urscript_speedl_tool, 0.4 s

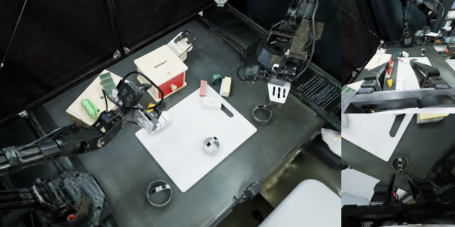R 344 724 475, 1 100 -1, 31 1 95, 31. L -35 600 422, 67 17 73, 72 9 -69, 60. Camera 833, 0 86 51, 100 0 0

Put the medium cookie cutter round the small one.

speedl(in_tool([0.003, 0.000, 0.055, 0.00, 0.00, 0.00]), a=5) # right
rq_move(119) # right
speedl(in_tool([0.000, 0.000, 0.000, 0.00, 0.00, 0.00]), a=5) # left
rq_move(0) # left
